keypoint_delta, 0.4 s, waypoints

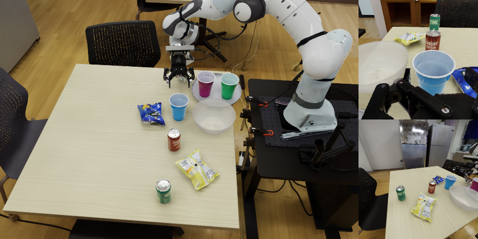R 4 935 1030, 4 31 -95, -100 1 -4, 86. Camera 1077, 0 75 66, 100 0 0

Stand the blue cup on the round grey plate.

R498571467500502499491498502
